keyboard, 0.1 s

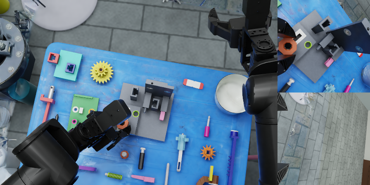R 235 889 410, -11 58 80, 99 -3 15, 94. L -47 1035 132, 43 86 28, 54 1 -84, 34. Camera 1089, 0 98 21, 100 0 0

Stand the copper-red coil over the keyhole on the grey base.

L> f1 w1 x34
